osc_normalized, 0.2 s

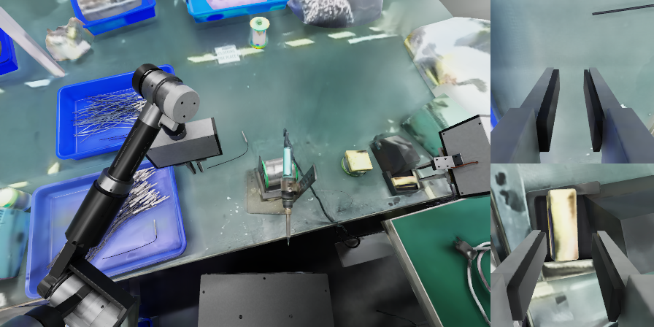R 455 -376 92, 10 17 -98, 99 3 10, 24. L 478 201 74, -9 -6 -99, 21 -98 4, 14. Camera 257 79 638, 39 -1 -92, -1 -100 0

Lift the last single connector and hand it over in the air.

[0.000, 0.000, 0.000, 0.000, 0.000, 0.000, 0.41, -0.265, 0.286, -0.008, 0.007, 0.018, 0.020, 0.70]
